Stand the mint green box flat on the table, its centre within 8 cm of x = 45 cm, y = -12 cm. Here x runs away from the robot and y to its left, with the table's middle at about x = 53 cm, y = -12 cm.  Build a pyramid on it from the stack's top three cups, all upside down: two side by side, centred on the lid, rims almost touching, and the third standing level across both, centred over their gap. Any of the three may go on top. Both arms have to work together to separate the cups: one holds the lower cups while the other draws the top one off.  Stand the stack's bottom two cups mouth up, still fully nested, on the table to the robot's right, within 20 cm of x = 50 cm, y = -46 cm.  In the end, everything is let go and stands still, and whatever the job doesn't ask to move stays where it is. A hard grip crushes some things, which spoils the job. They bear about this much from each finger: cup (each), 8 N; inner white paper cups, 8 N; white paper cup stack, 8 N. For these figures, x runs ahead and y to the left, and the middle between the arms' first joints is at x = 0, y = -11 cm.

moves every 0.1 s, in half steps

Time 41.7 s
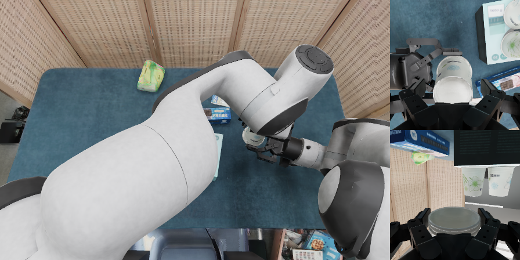C568 R545675316406500534466500406072e566573249 L550663315500600500406500534085e460571240

hold
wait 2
L502500500500500500471
L502500498500500500471
L502500500500500500473
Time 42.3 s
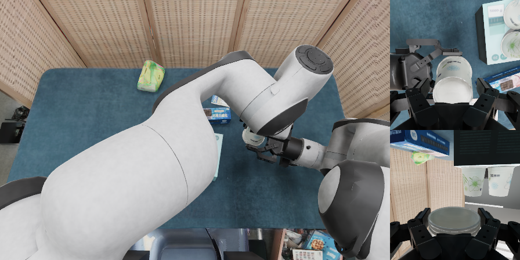C568 R545675316406500534466500406072e566573249 L550663315499600500406500534069e460571240

L502500500500500500482
L502500500500500500491
hold
L502500500500484500500
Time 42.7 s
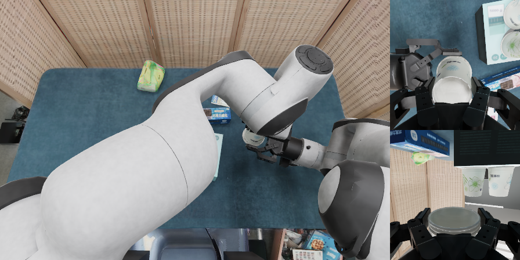C568 R545676316406500534466500406072e566573249 L550663315500600500406500533055e460571240

L502500500500466500500
L502500500500450500500
L502500500500440500500
L502500500500454500500
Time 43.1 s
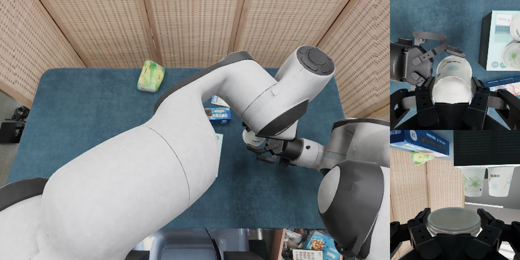C568 R545676316406500534466500406072e566573249 L550663315499600501401499514055e461571240

L502500500498472498500
L504500498498486498500
L504500498498490498500
L504500498498492498500
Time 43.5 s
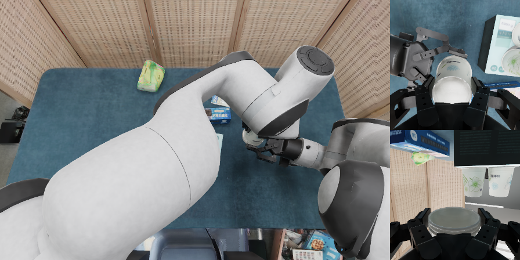C568 R545676316406500534466500406072e566573249 L550664315499600501400499506055e461571240

L504500498498494498500
hold
hold
hold
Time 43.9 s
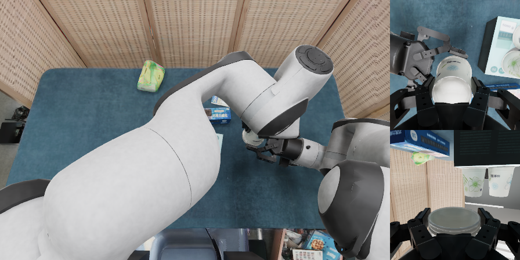C568 R545676316406500534466500406072e566573249 L550664315499600500400499504055e461571240

hold
L504500498
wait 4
L502486498
L502470498500498500500
L502442498
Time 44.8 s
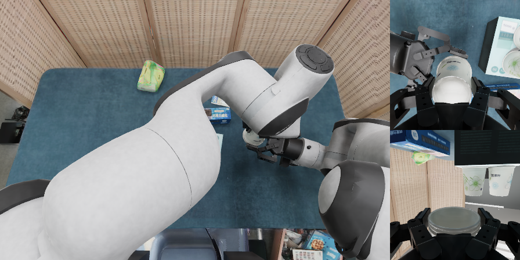C568 R546675316406500534466500406072e566573249 L550663315500600500400500503055e461571239

L500414498
R498506498 L500376498
R498508496 L496352498
R498508498 L464358494498504502500
